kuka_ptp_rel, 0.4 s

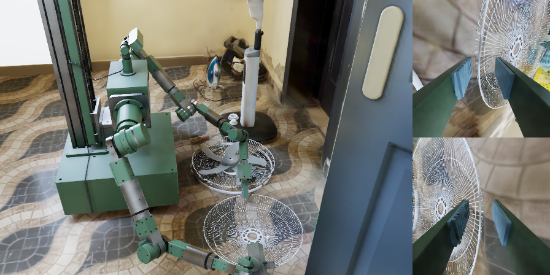R joints 113 -50 -62 -61 58 96 -26, 476 -644 54, 42 45 -78, -1 -86 -50, 34. L joints -132 -119 146 -41 -48 57 -45, 487 -236 56, -6 -63 -77, -3 -77 63, 34. Camera 123 -1551 1311, 11 82 -56, 99 -14 0

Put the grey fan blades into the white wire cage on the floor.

R: PTP_REL {A1 0.07, A2 2.50, A3 0.78, A4 -4.56, A5 2.43, A6 5.15, A7 0.98}
L: PTP_REL {A1 -0.39, A2 6.79, A3 1.72, A4 -16.34, A5 0.66, A6 9.04, A7 -6.78}
L: GRIP(34.0)
